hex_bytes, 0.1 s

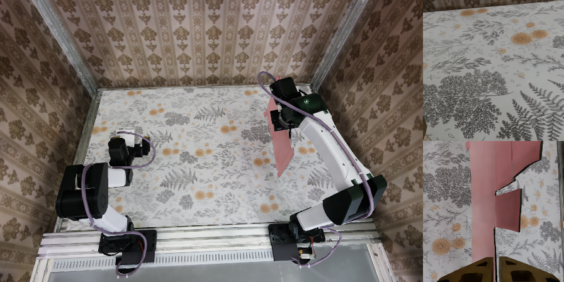R 270 672 491, 24 84 48, 96 -28 2, 1. L -320 851 525, -6 41 91, 100 6 4, 93. Camera 935, 1 86 52, 100 -1 0

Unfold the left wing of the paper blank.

80177B7E880F8097DEFFF800800800800800800000
